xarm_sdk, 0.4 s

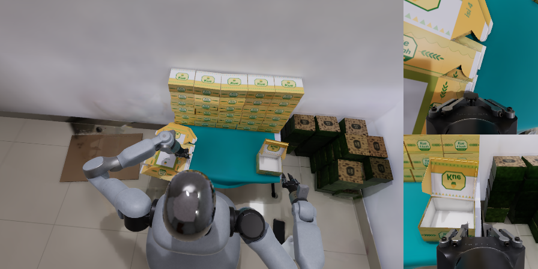R 325 -501 110, 80 0 -61, -1 -100 0, 29. L 409 74 20, 7 -41 -91, 14 -90 41, 0. Camera -105 -27 1303, 47 2 -88, 9 -100 2
right.set_servo_cartesian([324.8, -500.7, 110.4, -179.9, -52.7, -0.5])
right.set_gripper_position(244)
left.set_servo_cartesian([409.3, 74.1, 19.7, 155.7, 0.0, 9.1])
left.set_gripper_position(0)

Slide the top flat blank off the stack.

right.set_servo_cartesian([324.6, -500.8, 110.2, -179.9, -52.7, -0.5])
right.set_gripper_position(250)
left.set_servo_cartesian([411.8, 87.8, 21.4, 155.6, -0.1, 9.3])
